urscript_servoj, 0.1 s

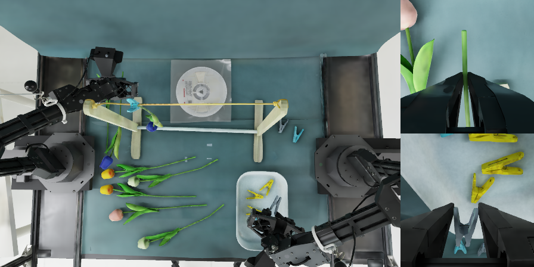R joints 36 5 23 -8 76 -33, -147 -207 110, 27 -12 -95, 35 94 -2, 21. L joints 43 -7 45 26 37 -60, 257 274 86, 39 -2 -92, -9 -100 -2, 2. Camera 7 -20 975, 10 4 -99, 1 -100 -3
servoj([0.6203, 0.0957, 0.4042, -0.1359, 1.3331, -0.5708]) # right
rq_move(168) # right
servoj([0.7497, -0.1202, 0.7824, 0.4505, 0.6520, -1.0557]) # left
rq_move(246) # left

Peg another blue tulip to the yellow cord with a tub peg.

servoj([0.6172, 0.0842, 0.3970, -0.1356, 1.3342, -0.5756]) # right
rq_move(180) # right
rq_move(255) # left
